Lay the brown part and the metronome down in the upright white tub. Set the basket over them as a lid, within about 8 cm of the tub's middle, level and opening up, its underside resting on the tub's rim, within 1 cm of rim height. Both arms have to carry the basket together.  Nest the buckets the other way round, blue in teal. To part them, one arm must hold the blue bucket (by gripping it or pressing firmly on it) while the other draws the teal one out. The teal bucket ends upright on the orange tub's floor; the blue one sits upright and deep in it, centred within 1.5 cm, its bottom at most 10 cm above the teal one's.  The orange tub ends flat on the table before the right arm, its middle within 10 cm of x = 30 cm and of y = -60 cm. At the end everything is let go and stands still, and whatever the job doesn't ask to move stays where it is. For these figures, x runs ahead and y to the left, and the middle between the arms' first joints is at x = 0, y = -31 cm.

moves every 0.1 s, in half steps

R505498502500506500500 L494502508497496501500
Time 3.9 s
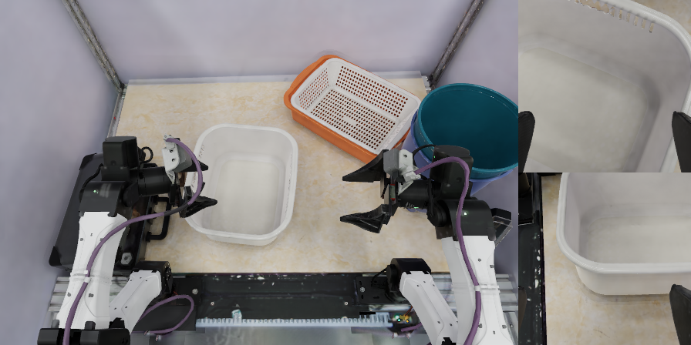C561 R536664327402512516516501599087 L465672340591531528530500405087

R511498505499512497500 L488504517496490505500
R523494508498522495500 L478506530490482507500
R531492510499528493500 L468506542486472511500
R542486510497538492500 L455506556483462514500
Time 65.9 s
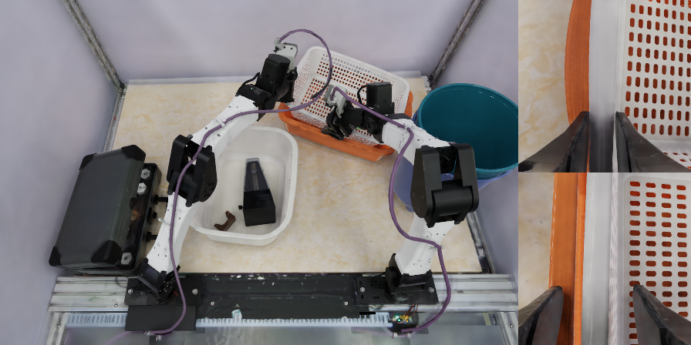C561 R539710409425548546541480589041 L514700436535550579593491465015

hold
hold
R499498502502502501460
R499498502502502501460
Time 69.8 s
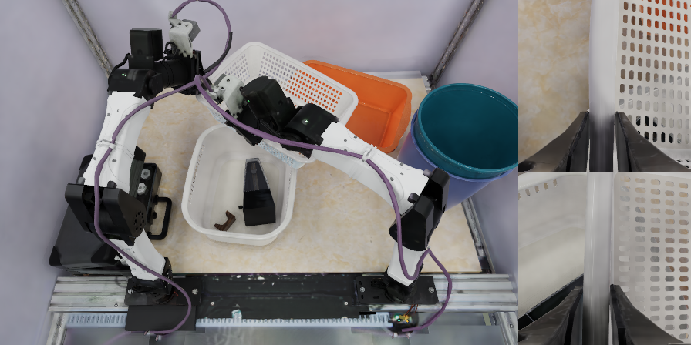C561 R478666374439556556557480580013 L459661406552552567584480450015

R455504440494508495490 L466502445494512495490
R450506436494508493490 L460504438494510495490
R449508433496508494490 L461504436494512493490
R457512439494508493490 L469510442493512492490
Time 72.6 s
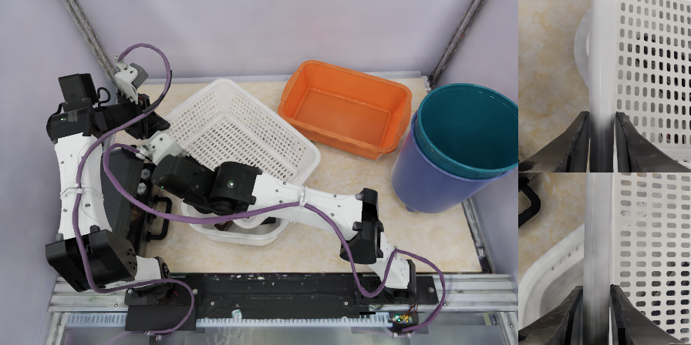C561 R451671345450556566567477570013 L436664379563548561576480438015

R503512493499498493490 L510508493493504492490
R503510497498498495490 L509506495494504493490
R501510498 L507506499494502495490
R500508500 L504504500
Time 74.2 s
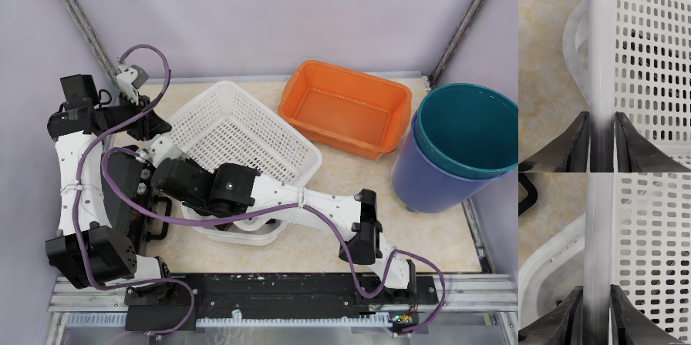C561 R452673344452558566567475570013 L437666378566548558574475437015

R499532502495498491490 L497540501495498491490
R500536500493498490490 L500550500494500489490
R501532498493498490490 L501544498496500489490
R501522498494500493490 L503532497499502488490
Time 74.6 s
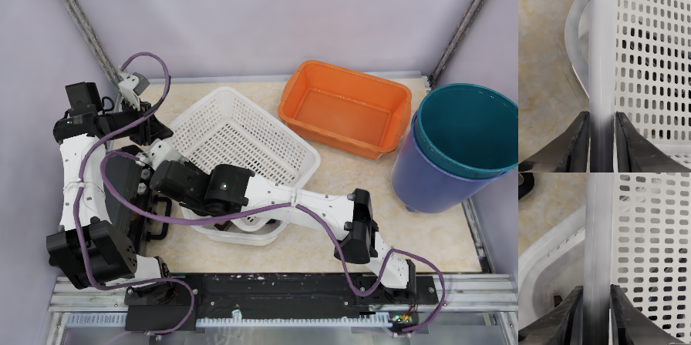C561 R452679344455563564564473572013 L436673378566548558574470440015

R503508499 L508518497500502489490
R501506498 L508512497501502492490
R502508496 L508512497503502493490
R502512496 L508516497502504495490
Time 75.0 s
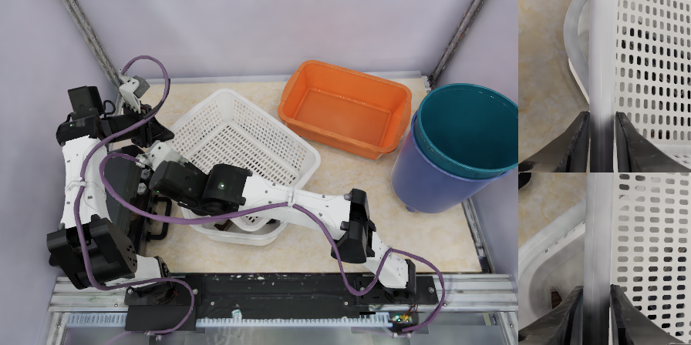C561 R452681345457564563564472572013 L436675379567547557574468440015

R500516496 L506520496504504495490
R500512496 L507516494504504495490
R500504496499500506490 L507510494505504498490
R500498496499500506490 L507504494505504498490
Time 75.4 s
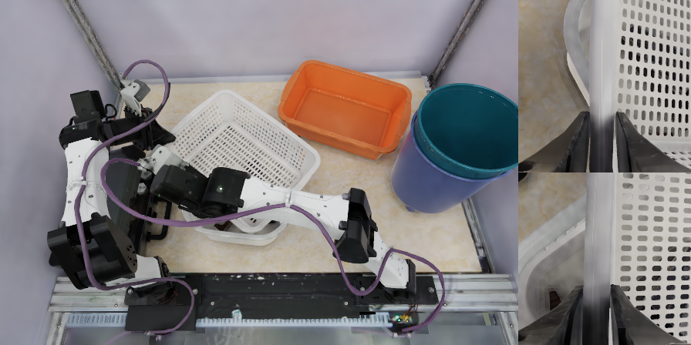C561 R452684345458565563563471572013 L436678379568546557573466441016

R500494496499500508490 L504500495506502501490
R498492495499502508490 L504500495506502501490
R498492495499502508490 L504500495506502501490
R498492495497502507490 L504500495506502501490
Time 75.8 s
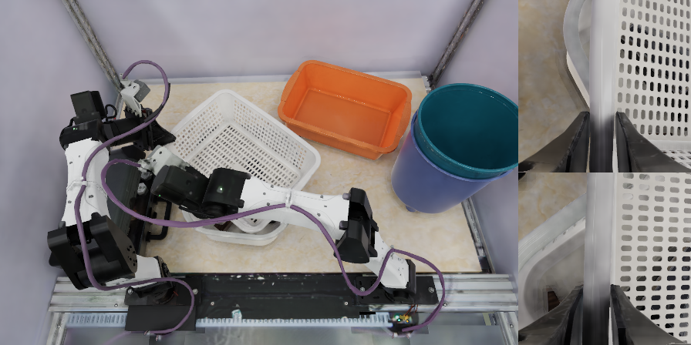C561 R452684345458565563563470572013 L436678379568546557573466441016

R498490495497502507490 L504498495506502501490
R498490495497502507490 L502498496
R498490495497502507490 L502498496
R497492497497502507490
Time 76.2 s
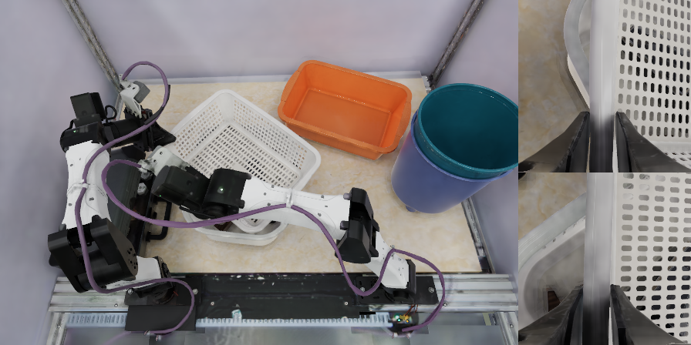C561 R452684345458565563562470572013 L436678378568545558573466441016

R497492497497502507490
R497492497497502507490
R496492498498502505490
R496494498498502505490
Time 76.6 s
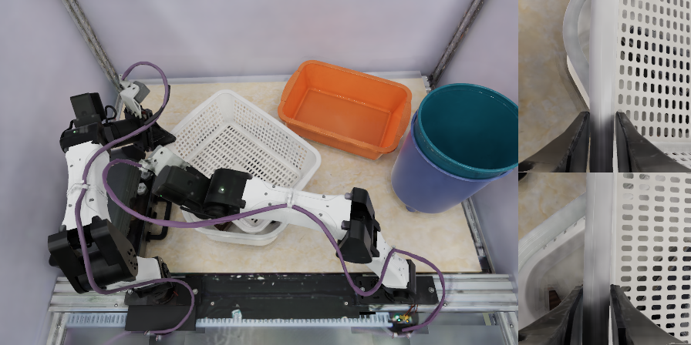C561 R452684344457565563563471572013 L436678378568545558573467441016

R496494498
R496494498
R496494498498502504527 L501502498500502500525
R496496498498500504527 L500502500500502500525
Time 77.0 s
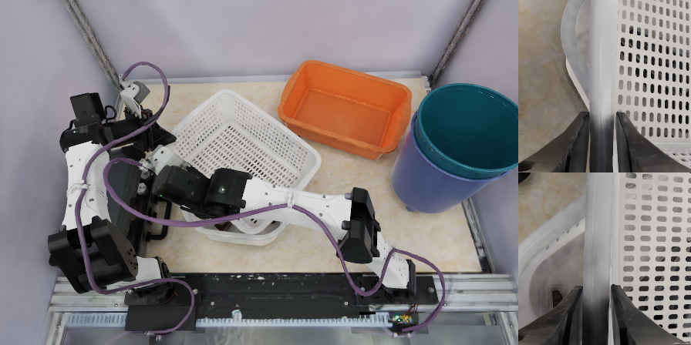C561 R452684343455566561563475573026 L437677378570543557571467438027

R496494500501500503524 L500504500499500502523
R507488514511502496500 L489516506495494506500
R510488518513502495500 L485522509492492507500
R510488518513502495500 L485520509492490507500
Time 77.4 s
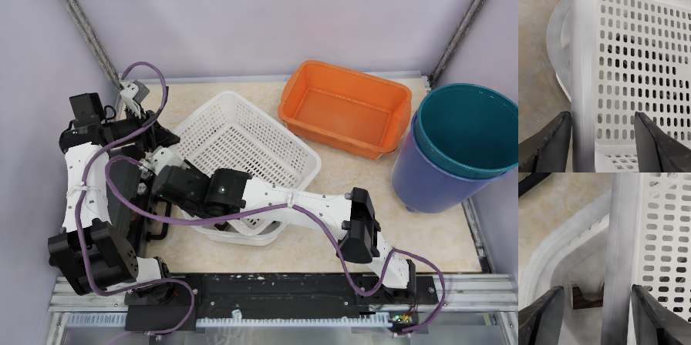C561 R451685342453567558563480575039 L438675377572540556569467436039

R510488518513502495500 L485520509492492507500
R516476507513504495500 L485520509492492507500
R521468492511504496500 L488516508493494506500
R531450470505502498500 L490512507496496505500
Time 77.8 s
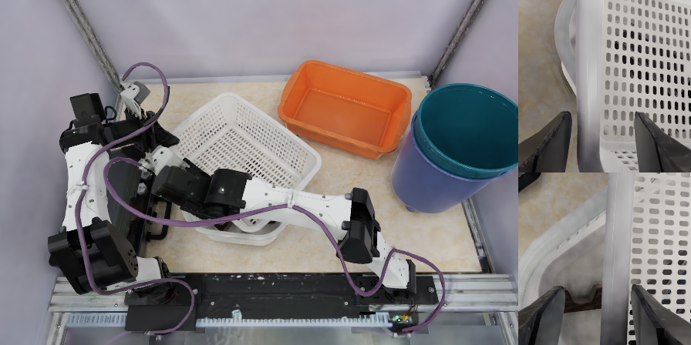C561 R451684343455565561564475573039 L437677377570543557571467438039

R541434453 L495506506
R551414442 L498498504
R558394440502504505500 L499494502
R553404451501506507500 L501494503
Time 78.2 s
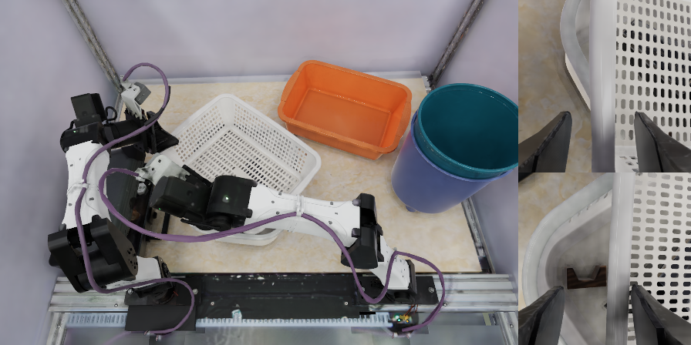C561 R454676334454565561561474574039 L436678378568545557573467440039

R566408466502512510500 L498478505
R578416478504518511500 L492462507
R600416501506526511500 L486440511
R617412518505532513500 L482430510
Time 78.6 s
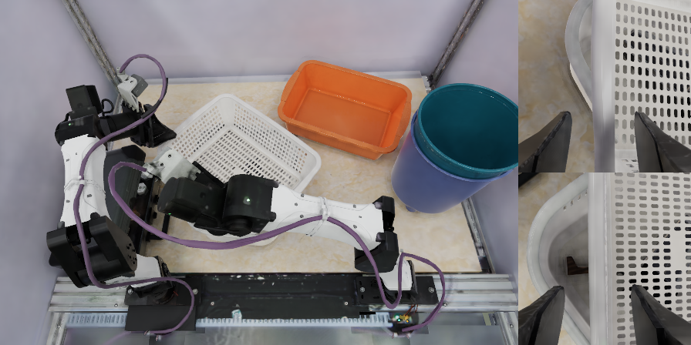C561 R462664331453560565567477570039 L435672380568545558573469438039

R622428535505534509500 L494438508499500497500
R617448546505534504500 L506452507500498496500
R610470554503532497500 L515466507499496493500
R586492548503526493500 L517478506497496492500
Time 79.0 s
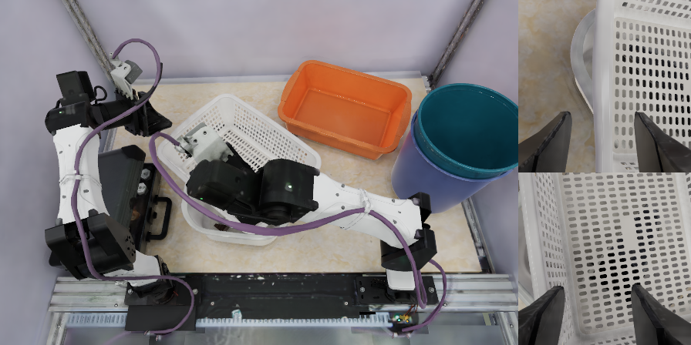C561 R476653336458556571577480561039 L435665382568544559573470438039

R586494548501526492500 L530474516499496493500
R589492547502526495500 L544470524
R601486552502528495500 L556468532504498495500
R589486545502524496500 L543472531503496497500
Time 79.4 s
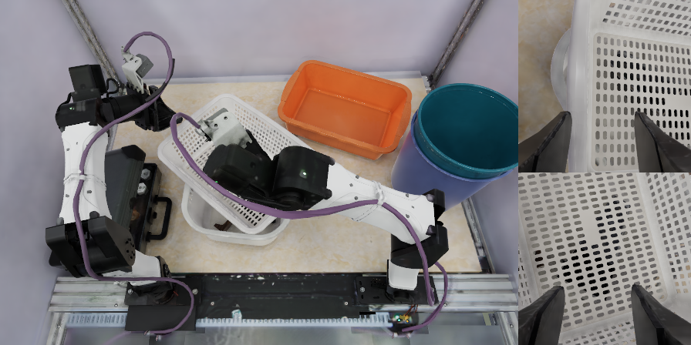C561 R485652342466556576582478553039 L443663384570544557571468437039

R591482546503524497500 L549476533504496495500
R589488545502524496500 L557480534502496495500
R598494551502528495500 L573480537501496494500
R584494542502524495500 L560482532502496495500
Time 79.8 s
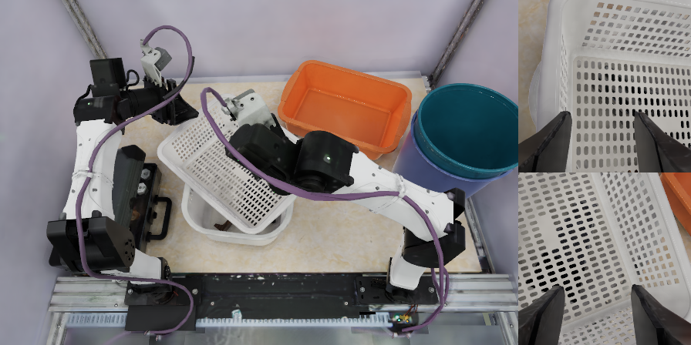C561 R496649350473554580587479544039 L453662386572544554569467435039

R587494541502524495500 L559482533502494495500
R589494540502524495500 L562482532503494493500
R599496547501528492500 L575484534501494492500
R586496539501524492500 L564484529503496493500
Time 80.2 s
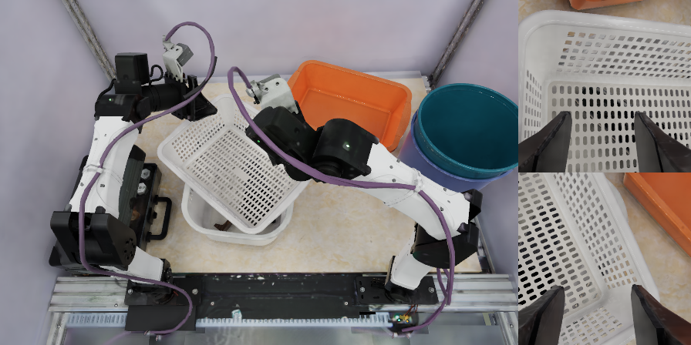C561 R506647356482553583592479534039 L465662388573544552567465435039

R585494536501524492500 L564482529504494491500
R588498533501524492500 L564478529504494491500
R600500541501526492500 L576476530505494489500
R588502533501522492500 L567480526504496491500
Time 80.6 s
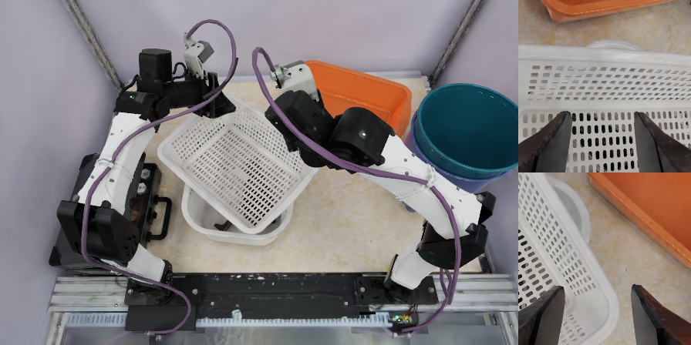C561 R517646363492553585595478523039 L476662390575543550565463434039

R588496533501522492500 L568480524505494489500
R584494533502522495500 L568478524506492487500
R591496541503526493500 L581474525506492487500
R577500533502522495500 L568476524506494487500
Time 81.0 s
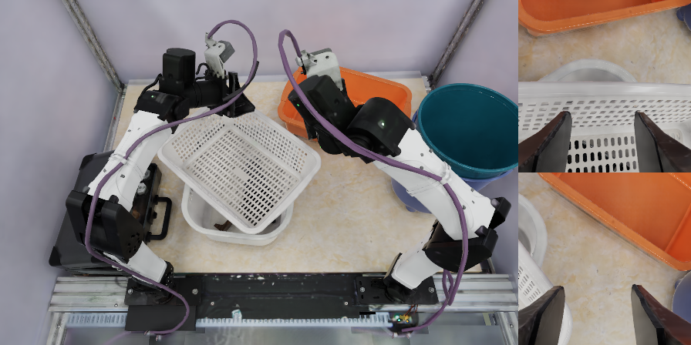C561 R529645368502552585596476512039 L488663390576542549564461434039

R576496532504522495500 L571476523506494487500
R576494530503522497500 L570476525507490485500
R590494539504526495500 L581474525505490485500
R577496533503522497500 L569472522507492485500
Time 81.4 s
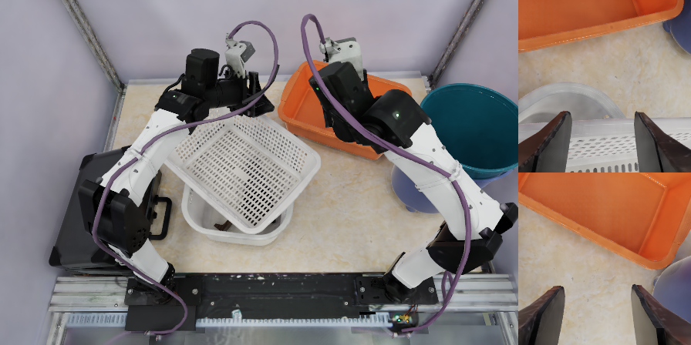C561 R541645374513550586597476500039 L499664391578541548563458434039

R575498529503522497500 L572472521506492483500
R573498528503520497500 L572472521506490483500
R585500534503524497500 L582468522506490481500
R573500528502520496500 L569468522506490483500
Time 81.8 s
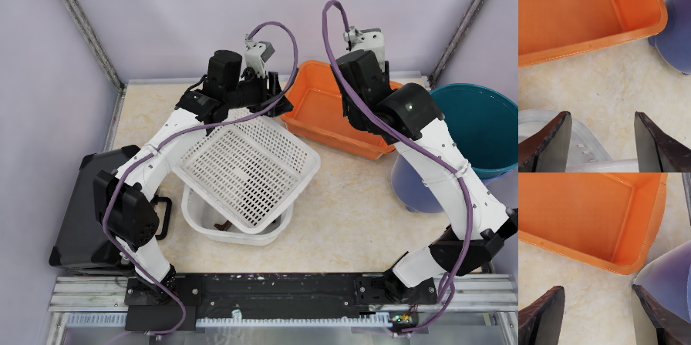C561 R553644379524548584596474487039 L511665391579539548561455435039

R565500525503518499500 L574466516505492480500
R559502525502516501500 L573462518505490478500
R569504527502518501500 L585458516504488476500
R558504522502516501500 L567460517505488478500
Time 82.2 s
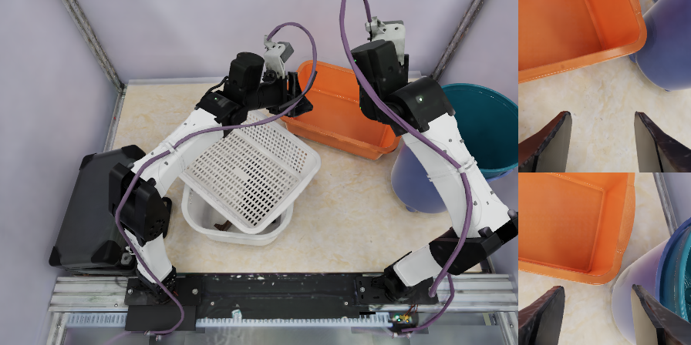C561 R563644383534547582594474476039 L523665391580535548559452436039

R550506520502512501500 L575462510504490476500
R546506519502510501500 L574462511503488475500
R555508523502514501500 L587460511504486471500
R549506518501512503500 L569462513503486475500
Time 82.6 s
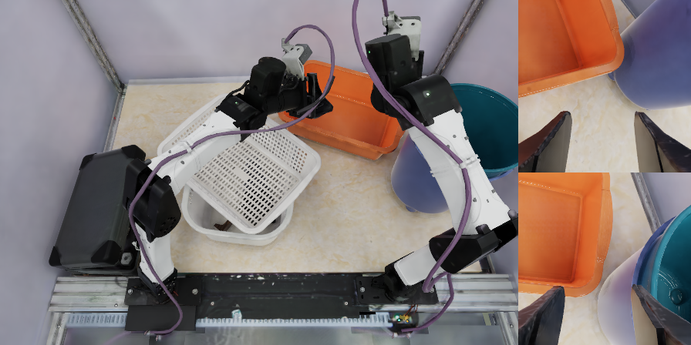C561 R572644386541545579591474468039 L535665390582531549558448437039

R543506517501510503500 L571468503501488474500
R537512519499508502500 L572466502500486471500
R545516522499510502500 L581466499500484467500
R535518520499508502500 L564468505500484471500
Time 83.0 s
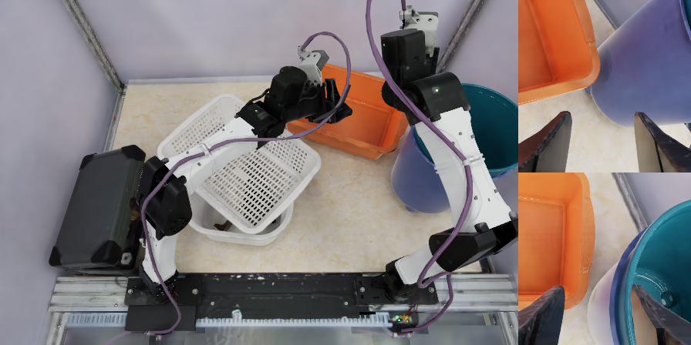C561 R578644388546544577589475462039 L544666388582528550556443440039

R530520520497506501500 L567472493496484470500
R526520520497506501500 L567468488495482467500
R531522523497508503500 L575466484493480462500
R526524520497506503500 L560466490495482467500
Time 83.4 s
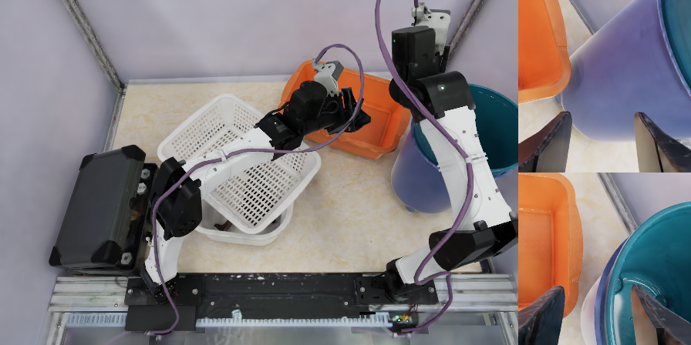C561 R584644390550543575586476456039 L557669382582524552554435446039

R521528522495504502500 L556470477491482465500
R518530523495502502500 L548466471490478465500
R521530522495504502500 L551464460487476461500
R519530522495504502500 L548476447481474460500
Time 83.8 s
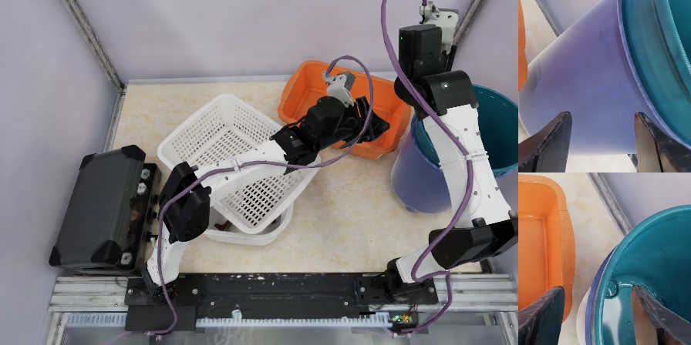C561 R588644391553542574585476453039 L566666374581517556549427452039

R514528522495502502500 L543492434475476462500
R509528519493500501500 L535500437474474466500
R505526518493500501500 L526496442471472463500
R502526514493498501500 L521486444471468458500
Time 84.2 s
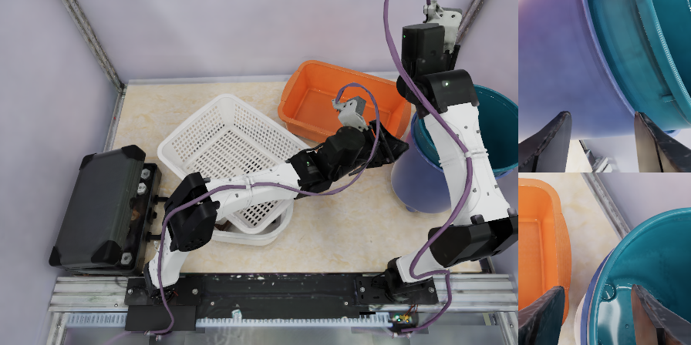C561 R590645392554542573584476451039 L573668362579516559544419462039

R499524513493498501500 L513486457473472462500
R500522511 L512488459473470457500
R500522511 L511488466474470455500
R500522511 L508492477477474459500
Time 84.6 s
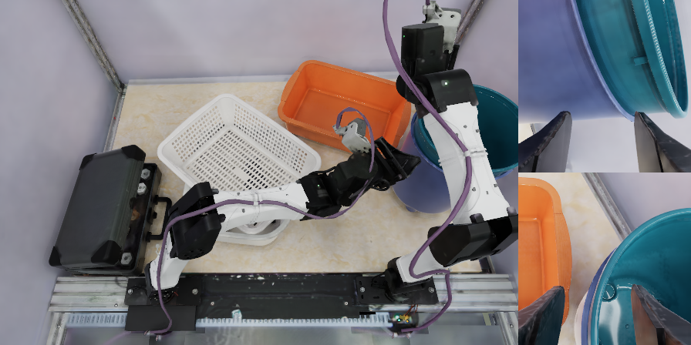C561 R590646392554543573584476452039 L578668350575512565533408478039

R500522511 L508502482478476461500
R499518508 L508510486479478464500
R498510504 L505512489478478466500
L503510493481480469500
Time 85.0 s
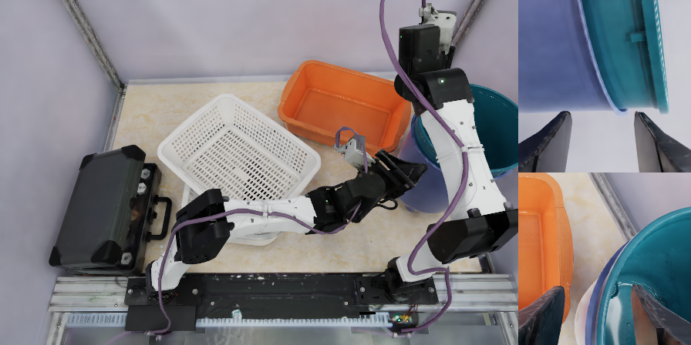C561 R589648394553545572585475453039 L581669346571508570523403488039

R501496498 L498510495485482471500
R501496498 L496508500486484474500
R501496498 L493510501486484474500
R501496498 L496514500487486476500
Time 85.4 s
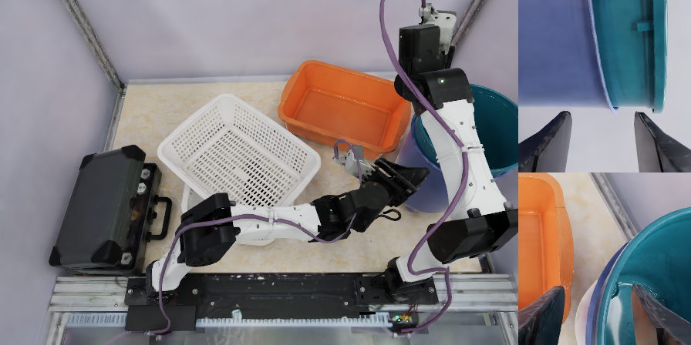C561 R589648394553545572585475453039 L582670344568506573515401494039

R501496498 L495516496487488476500
R501496498 L495516496488488479500
R503496499 L493512501490490482500
R501496498 L492508507493492486500
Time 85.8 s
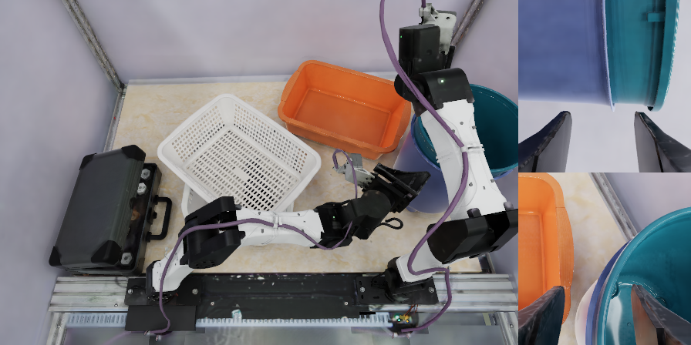C561 R589648394553545572585475453039 L582671342566505575508400499039

R501496498 L491506509496494489500
R501496498 L491508511497494492500
R501496498 L491510509498494495500
R501496498 L491510509497494497500
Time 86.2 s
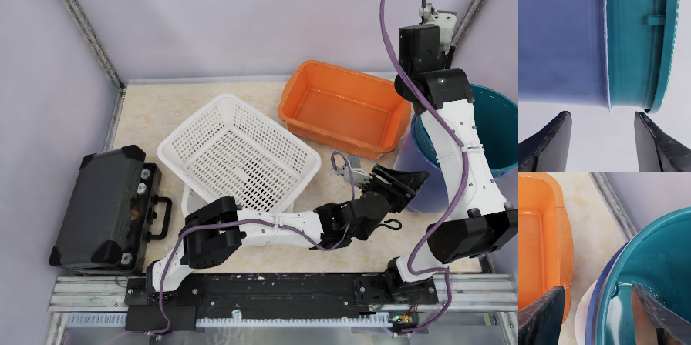C561 R589648394553545572585475453039 L582671343565504576505400500039

L495504506
L496500505
hold
hold
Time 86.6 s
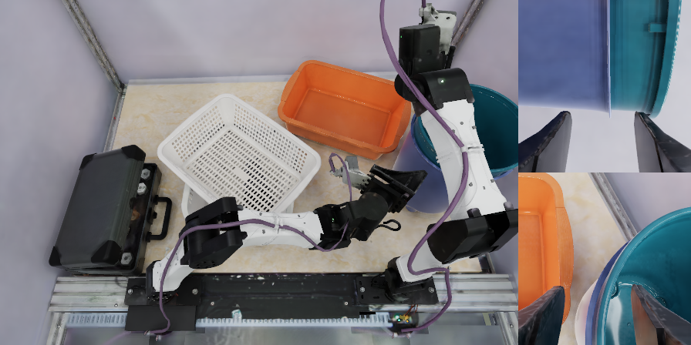C561 R589648394553545572585475453039 L581672343564503577504400501039

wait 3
R502510495499500502500 L507498503
R504522491494500504500 L514498508
R504534482487500509500 L526494516501502498500
R503544475481500513500 L536488518502502495500
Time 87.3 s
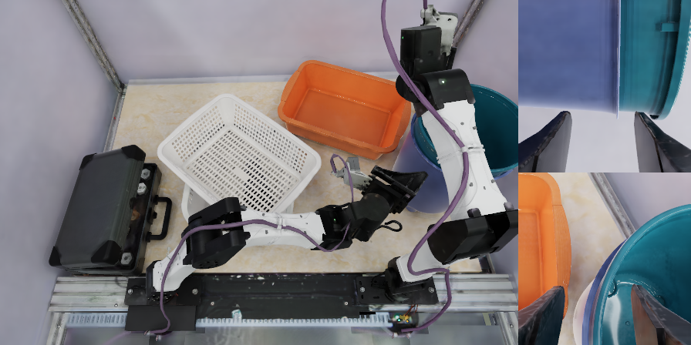C561 R591650393553547571585475453039 L583673343564504577504400501039

R500558471478500514500 L538478522502502495500
R498564471478498514500 L532476527
R498558475482498511500 L523474526
R499554478485498509500 L517478525
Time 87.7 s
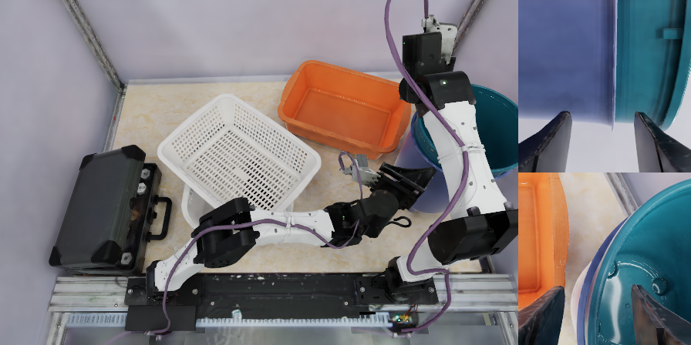C561 R592657391551554567586475455039 L587672346564502577502400501039

R499542482490500507500 L517484521
R498538484495500506500 L516488518
R499530488498500505500 L515490516
R499524493499500506500 L513488515
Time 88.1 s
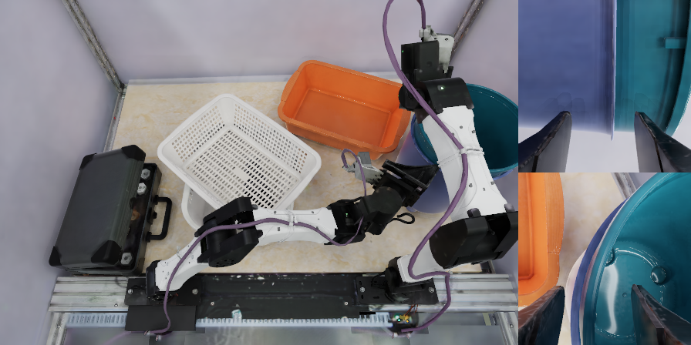C561 R592661389551557564586473456039 L589673347564502577502400501039

R499520497502500505500 L510484516
R498520499502500505500 L510482516
R499524497 L510484518
R498516499 L509486515
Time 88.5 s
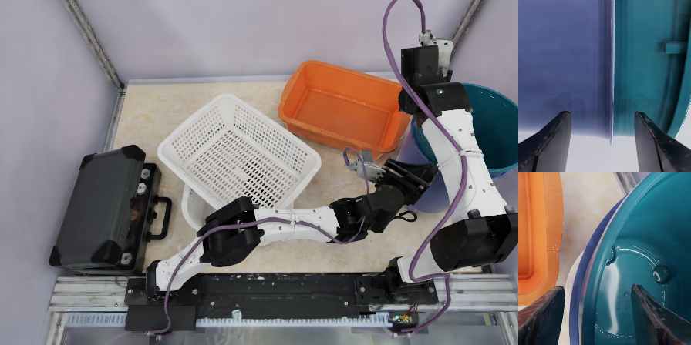C561 R593664388551558564586474456039 L590672348564502577502400501039

R498510499 L507486514
R496504500 L506486511
R496504500 L504484511
R495506498 L504482511
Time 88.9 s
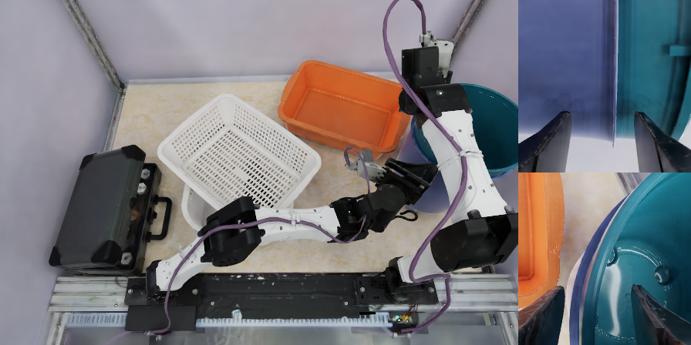C561 R593665388550557565586475456039 L591673348564502577502400501039

R496506498 L502484510
R497506497 L502486510
L502492505
hold
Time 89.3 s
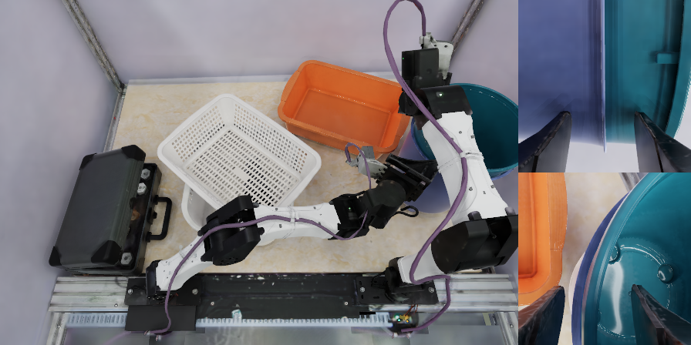C561 R592665388549558565586476456039 L591671350564502576502400501039

hold
hold
hold
R500500500500500500460 L500498500501500498461
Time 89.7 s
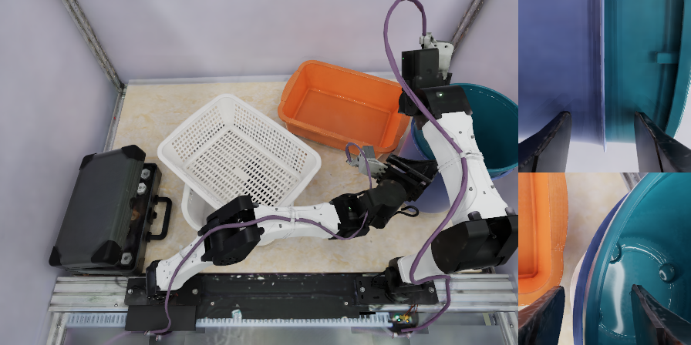C561 R592665388549558565586476456033 L591671349565502576502400501033

R500500500500500500460 L500498500501500498461
R500500500500500500473 L499498502501500498473
R500500500500500500490
R500500500500500500490
R500500500500500500490
R501486498497500497490
R503470499497500492490
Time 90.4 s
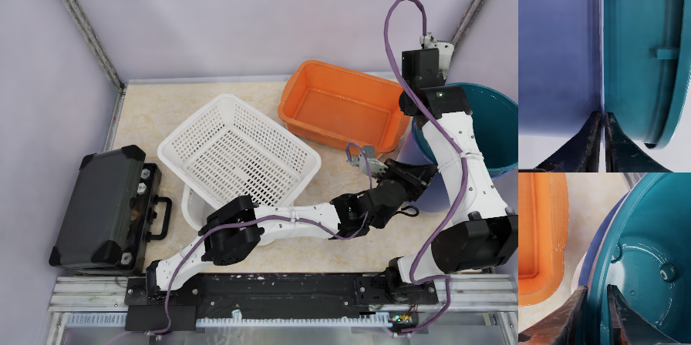C561 R592665388549558565586476456010 L591671349565502576502400501002

R503452499494500489490
R504436500492500483490
R505430498491500481490
R504434495488498477490
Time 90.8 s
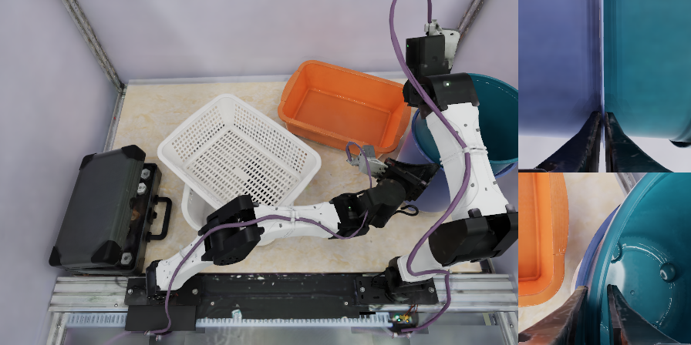C561 R592657389549558565587476456010 L591671350565502576502400501002

R495424487487490475490
R489414482490484474490
R483408470492478468490
R479408464493476466490
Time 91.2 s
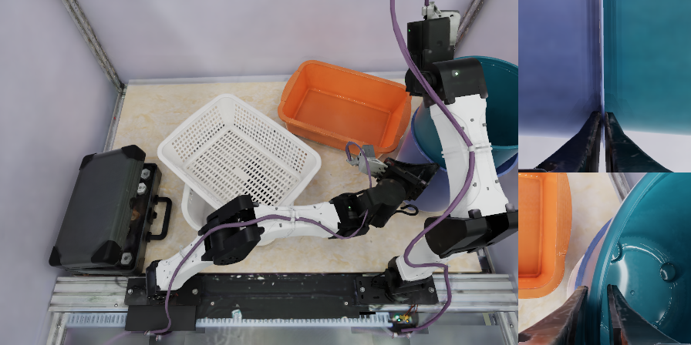C561 R588647388547556569588473462010 L591671350565502576502400501002

R481422465491478465490
R479422460495478463490 L500500496
R478424457498478462490 L500500496
R481436459496482461490 L500500496
